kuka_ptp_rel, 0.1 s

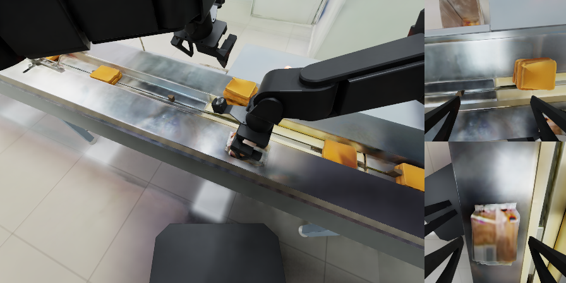R joints -84 29 111 -118 -82 -25 63, 443 -64 79, 4 10 -99, 92 -40 -1, 94. L joints 85 -22 -90 90 87 41 -67, 642 37 179, 30 -16 -94, -47 -88 0, 99. Torso joints 100. Base. Camera 220 26 458, 51 0 -86, 0 -100 0

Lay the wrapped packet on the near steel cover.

R: PTP_REL {A1 -1.52, A2 0.03, A3 -1.24, A4 -1.01, A5 -1.58, A6 -0.21, A7 1.35}
R: GRIP(94.8)
L: GRIP(99.9)
